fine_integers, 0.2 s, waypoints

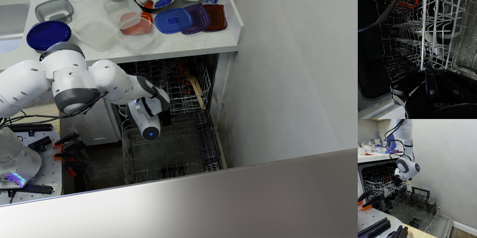R 538 268 -257, 7 84 -54, -4 -53 -84, 0. Camera 481 -606 903, 14 54 -83, 97 -25 0
53779,26843,-25655,-21346,815,-466,12

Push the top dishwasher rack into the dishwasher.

55441,36206,-25799,-20935,1016,-552,1
